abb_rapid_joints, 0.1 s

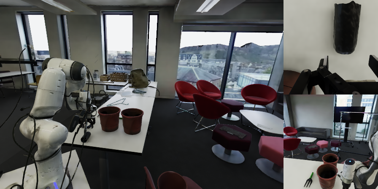R joints 30 20 25 -132 -15 150 12, 293 441 88, 1 1 -100, -83 56 0, 74. Camera 38 -740 735, 56 78 -28, 82 -57 3
MoveAbsJ [30.1,19.6,25.0,-132.1,-15.4,150.4,11.6], vmax, fine, tool0;
g_MoveTo 73.7;

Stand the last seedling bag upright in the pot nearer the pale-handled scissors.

MoveAbsJ [31.0,21.3,24.0,-131.2,-16.1,150.2,13.6], vmax, fine, tool0;
g_MoveTo 73.6;
